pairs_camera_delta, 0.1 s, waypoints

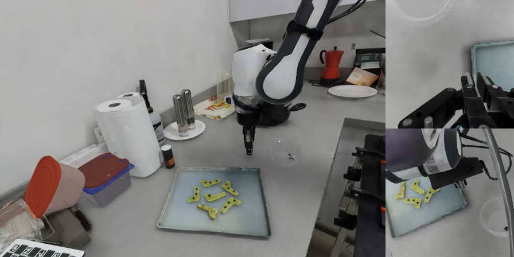R 198 79 684, 15 88 44, -29 47 -84, 13. Camera 488, -13 -88 -45

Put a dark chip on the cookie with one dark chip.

position x=+43 y=-13 z=-6 rotation rx=+0.4 ry=+2.2 rz=+2.3 grip=-1
